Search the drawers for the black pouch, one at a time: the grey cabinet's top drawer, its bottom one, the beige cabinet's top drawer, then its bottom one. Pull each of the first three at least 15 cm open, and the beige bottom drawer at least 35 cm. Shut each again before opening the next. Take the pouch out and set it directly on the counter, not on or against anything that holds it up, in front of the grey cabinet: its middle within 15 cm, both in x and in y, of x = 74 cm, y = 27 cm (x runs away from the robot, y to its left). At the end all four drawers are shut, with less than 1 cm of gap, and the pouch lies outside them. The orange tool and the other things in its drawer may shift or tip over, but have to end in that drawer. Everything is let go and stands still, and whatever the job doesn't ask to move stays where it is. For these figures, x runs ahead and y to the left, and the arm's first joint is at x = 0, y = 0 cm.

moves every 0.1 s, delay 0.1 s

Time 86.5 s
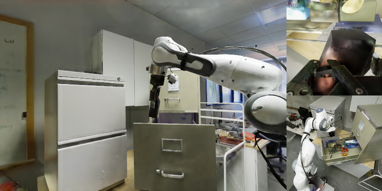C499 R514510445486594532469527409053e591511351

hold
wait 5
R493500497501498500490
R485500494502496499490
R472500489504492499490
R462500485506489498490
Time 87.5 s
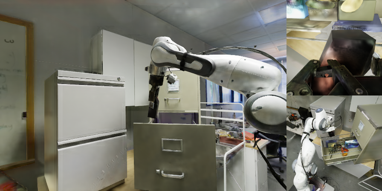C499 R511510444486594532471527408053e590511351

R461499486506489499490
R459501487506488498490
R458503488506488498490
R455504488506487499490
R466503493505490500490
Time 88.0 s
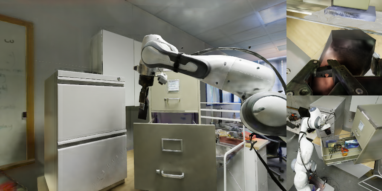C499 R497511436484592536484533407053e585512349

R466506493505490500490
R465508492505490499490
R460511489505489498490
R468510491504491499490
R467513490503492499490
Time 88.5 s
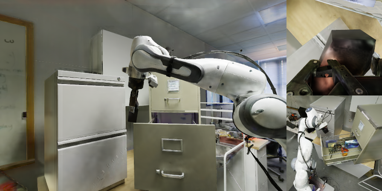C499 R485513432482591538495537407053e581514349

R467516491503492499490
R464520489503491498490
R471516492502492499490
R472521492502493499490
R472524492501493499490
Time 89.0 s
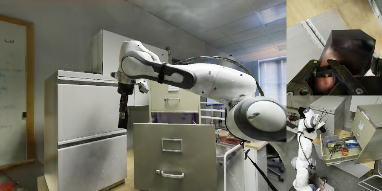C499 R472521426481591537505538408053e576517350

R470529490501493498490
R477524492502495498490
R477528492501495498490
R479531492501496499490
R477536491500497499490
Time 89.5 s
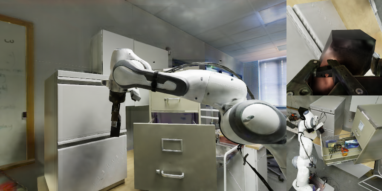C499 R463530422481592535512537408053e573519351

R483529494
R484532493499499499490
R485535493499500499490
R484540492498500499490
R487532494
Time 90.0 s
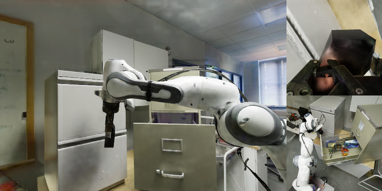C499 R456543419482593532515534407053e571521352

R487534494499501499490
R487536493499501499490
R485541492498501499490
R488532494
R487534495499501499490
